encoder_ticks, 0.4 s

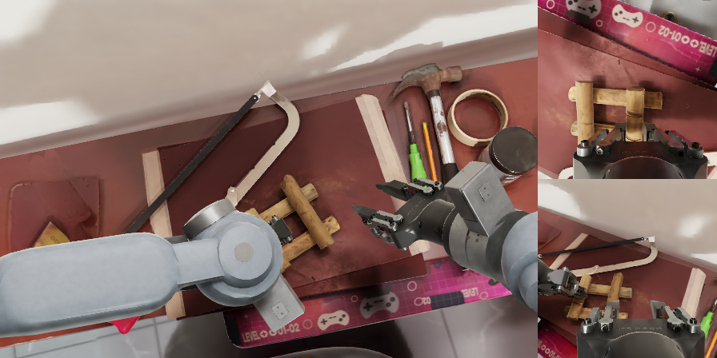R joints -21 17 -46 139 87 -27 40, 336 -104 153, 49 38 -78, 52 -85 -9, 43. L joints -6 -51 74 -120 38 24 66, 327 37 46, 24 -14 -96, -36 90 -22, 22. Camera 137 66 1002, 28 -5 -96, -18 -98 0
1810,2246,1523,3631,3039,1742,2503,43,1984,1464,2886,680,2480,2325,2800,22

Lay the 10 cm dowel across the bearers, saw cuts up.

1810,2246,1523,3631,3039,1742,2503,44,1992,1464,2889,684,2486,2326,2794,11
